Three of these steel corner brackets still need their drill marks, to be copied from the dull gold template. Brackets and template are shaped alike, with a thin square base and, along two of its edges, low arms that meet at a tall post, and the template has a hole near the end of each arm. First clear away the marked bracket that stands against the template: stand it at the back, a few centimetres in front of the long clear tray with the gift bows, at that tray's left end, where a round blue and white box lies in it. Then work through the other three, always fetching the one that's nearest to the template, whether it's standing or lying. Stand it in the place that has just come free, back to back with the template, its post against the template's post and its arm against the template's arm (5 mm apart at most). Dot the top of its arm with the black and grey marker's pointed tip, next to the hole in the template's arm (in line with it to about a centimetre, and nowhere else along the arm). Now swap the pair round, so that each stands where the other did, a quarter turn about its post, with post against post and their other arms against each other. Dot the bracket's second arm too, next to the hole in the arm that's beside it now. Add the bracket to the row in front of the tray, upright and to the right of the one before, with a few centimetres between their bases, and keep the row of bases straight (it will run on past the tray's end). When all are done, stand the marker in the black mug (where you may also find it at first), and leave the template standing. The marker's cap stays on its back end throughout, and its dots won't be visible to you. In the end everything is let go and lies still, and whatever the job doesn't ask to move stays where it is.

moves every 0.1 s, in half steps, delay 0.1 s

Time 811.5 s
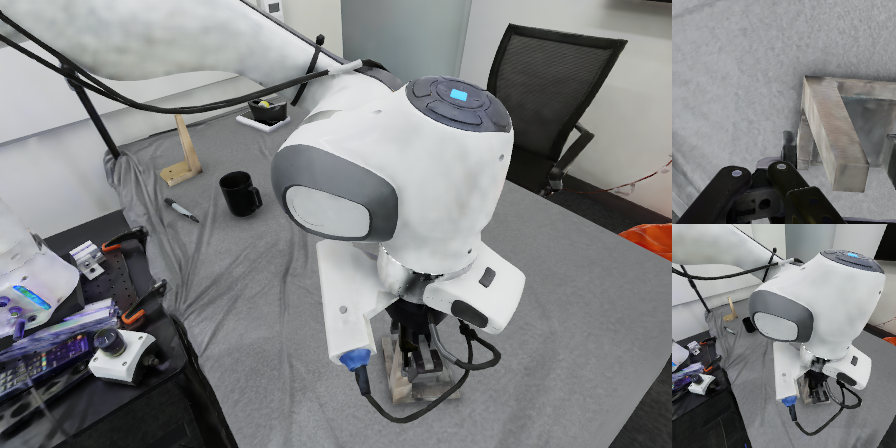C543 R518614307498600503489496599056e411509340

R509502499501506497500
R504504500
R503504498
hold
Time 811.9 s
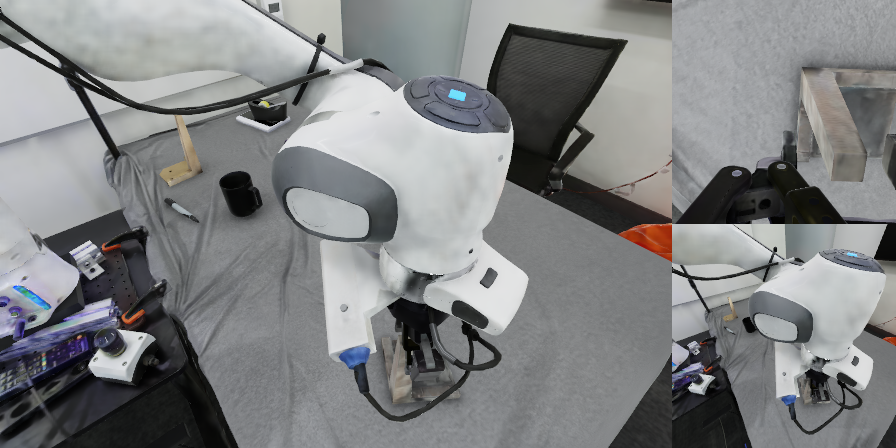C543 R519614307499600504492496600056e411509340

hold
hold
hold
hold
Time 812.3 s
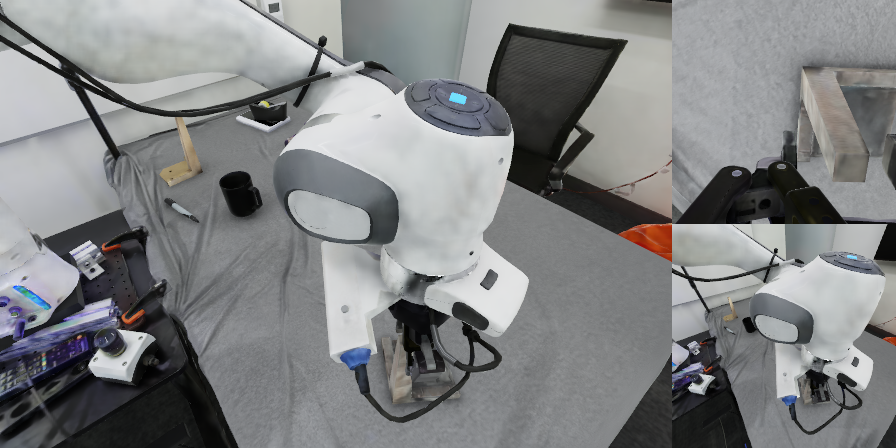C543 R519614307499600504492496600056e411510340

R497498499500500500460
R497500499500500500460
R497500499500500500460
R497500499500500500460
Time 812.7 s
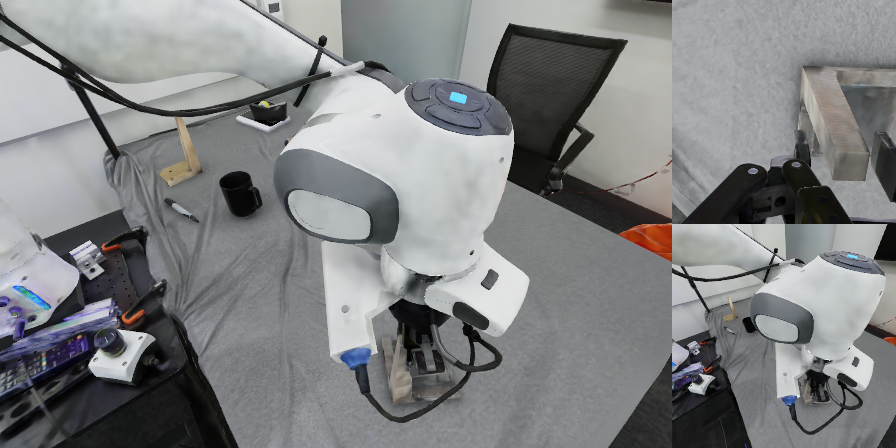C543 R519614307500600504492496600033e411510340

R497500499500498500467
R498500501500498500477
R498500501500498500481
R498500501500498500481
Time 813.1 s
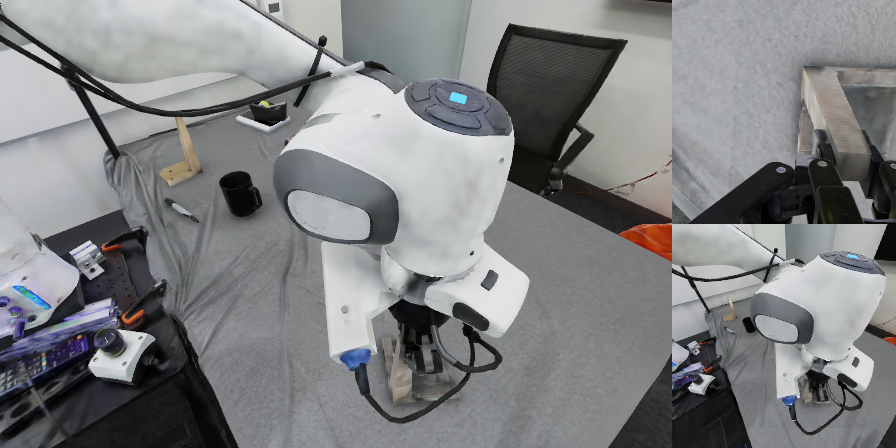C543 R519614307500600504492496600019e410508341

R498500501500498500481
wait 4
R498486501
R498470501
R490452510
R483432522
R459408556500494500490
R433388587499492503490
R405378620499490503490
R384374639499488503490
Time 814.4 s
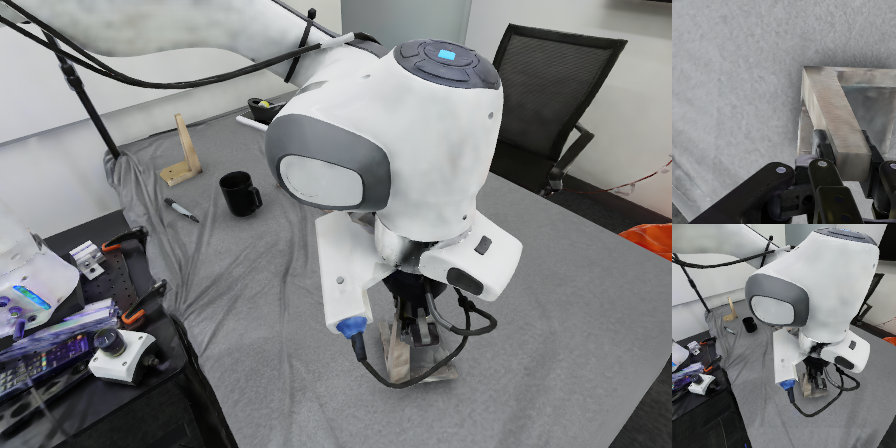C543 R516606316500600504487496599019e405501345

R369376645499490503490
R362380645498492501490
R361384643497492499490
R363386642497492499490
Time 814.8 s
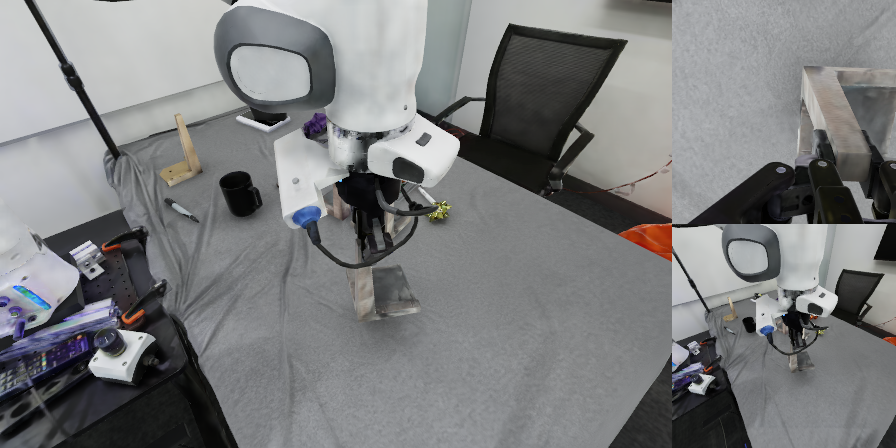C543 R502592339498600505480495598019e391487352

R364390641496492498490
R368392639496492498490
R367394637496492498490
R368394634495490499490
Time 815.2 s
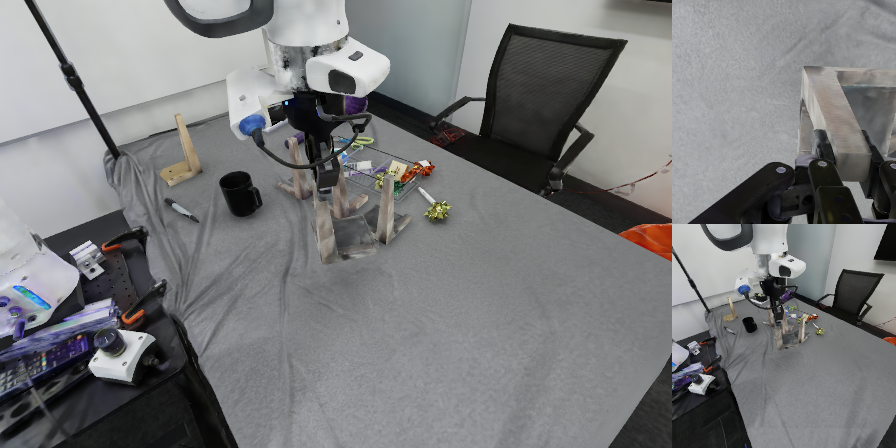C543 R486580362498600506474494596019e373477355

R368398632495490499490
R370400631495490499490
R372406630495492496490
R372410627495492496490
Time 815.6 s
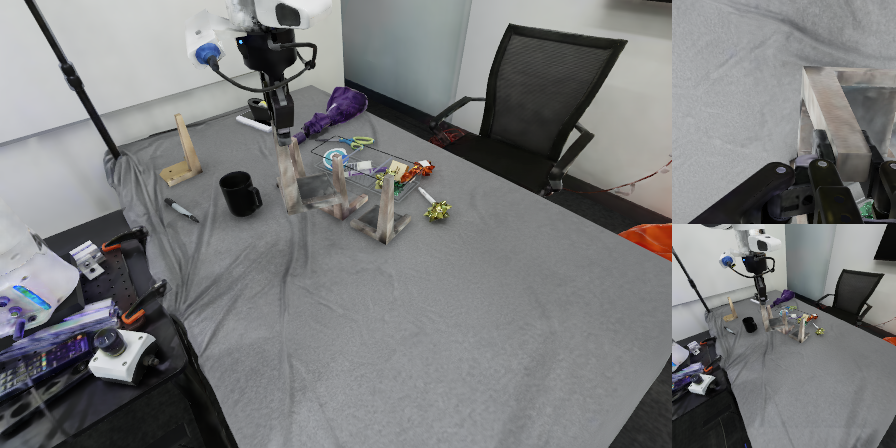C543 R469569385497600506466493594019e358472356

R372418627495492496490
R372426627495490496490
R373446631495490496490
R375464635495490496490
